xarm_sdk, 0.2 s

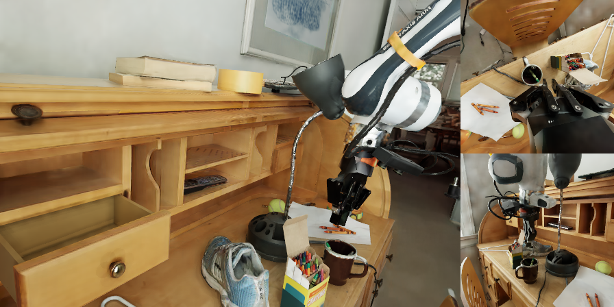R 467 -189 163, 7 25 -97, 44 86 26, 15. Camera 359 468 451, 52 -82 -25, -83 -55 10
arm.set_servo_cartesian([466.9, -188.5, 163.3, 165.2, -3.2, 153.5])
arm.set_gripper_position(153)

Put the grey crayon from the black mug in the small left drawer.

arm.set_servo_cartesian([462.2, -191.4, 154.2, 164.8, -5.1, 152.7])
arm.set_gripper_position(161)
